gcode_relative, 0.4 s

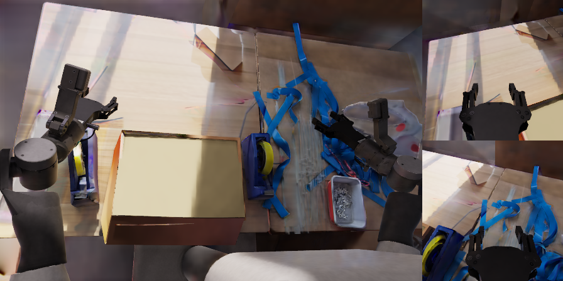R 428 -307 193, 77 30 -57, 37 -93 0, 63. L 438 330 196, 81 -22 -55, -28 -96 -2, 64. Camera 121 195 856, 31 -21 -93, -1 -98 22

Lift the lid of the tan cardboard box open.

T1 G91 G1 X-100.4 Y37.8 Z-19.8 A3.0 B-3.4 C10.8 S29.7
T2 G91 G1 X-102.3 Y-16.2 Z-13.4 A-1.3 B-2.9 C-1.9 S36.2
